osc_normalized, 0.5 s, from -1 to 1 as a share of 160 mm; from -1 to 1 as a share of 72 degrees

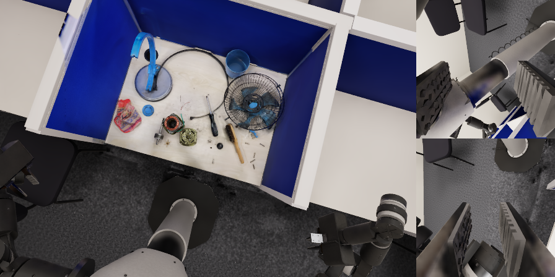R 266 -481 374, -49 19 -85, 87 14 -47, 22. L 184 480 419, -63 -50 -59, 66 6 -75, 51. Camera 435 -57 1228, 9 2 -100, 28 -96 0

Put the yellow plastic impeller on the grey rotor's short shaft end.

[-0.405, 0.154, -0.053, 0.088, 0.598, -0.009, 0.46, 0.066, -0.339, -0.047, -0.279, 0.571, 0.202, -0.24]
